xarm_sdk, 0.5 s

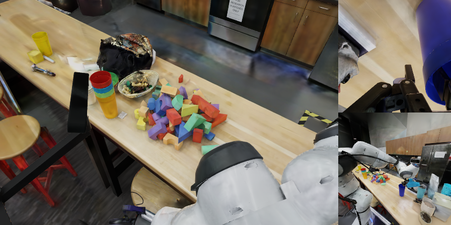R 381 -298 138, 27 27 -93, -64 77 4, 27. Camera -196 -18 871, 61 31 -73, 44 -90 -1
arm.set_servo_cartesian([381.4, -297.7, 137.9, 177.6, 22.2, -141.0])
arm.set_gripper_position(265)

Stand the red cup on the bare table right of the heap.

arm.set_servo_cartesian([381.2, -296.8, 171.2, 177.5, 22.0, -141.1])
arm.set_gripper_position(268)
